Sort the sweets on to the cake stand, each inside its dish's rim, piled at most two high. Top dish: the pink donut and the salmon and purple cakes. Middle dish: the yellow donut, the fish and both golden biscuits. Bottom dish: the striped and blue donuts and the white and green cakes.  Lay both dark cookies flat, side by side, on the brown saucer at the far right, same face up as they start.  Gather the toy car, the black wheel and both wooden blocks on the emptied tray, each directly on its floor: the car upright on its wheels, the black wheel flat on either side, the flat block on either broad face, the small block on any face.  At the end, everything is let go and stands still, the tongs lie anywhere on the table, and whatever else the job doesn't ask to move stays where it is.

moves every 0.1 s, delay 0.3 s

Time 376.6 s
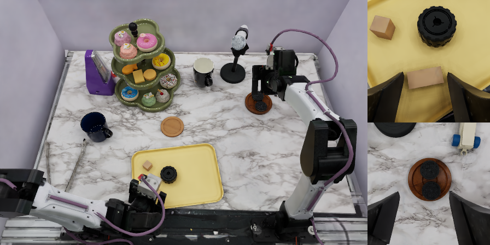C559 R574709412496570571600500505075 L477735323535547581592501460066

hold
hold
hold
hold
R504501509 L500490499
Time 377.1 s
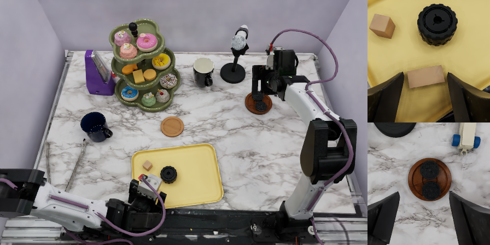C559 R574709412496570571600500505075 L477735323534548581592502460066

R507502518 L500480498
R513506530500501500491 L499468498
R518510540500502500491 L500459499
R517511534499502500493 L498466500
R517512533499501500484 L492470507500498502500
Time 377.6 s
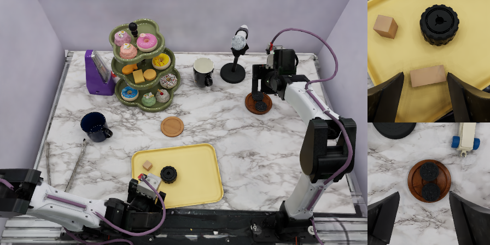C559 R574709415497570571600500505074 L476733323534548581592502461066

R516512533499501500484 L489472514499496504500
R516511536500501500489 L489470518499495504500
R519515536500502500494 L489467524498494503506
R520519533499502500495 L489467526498495503506
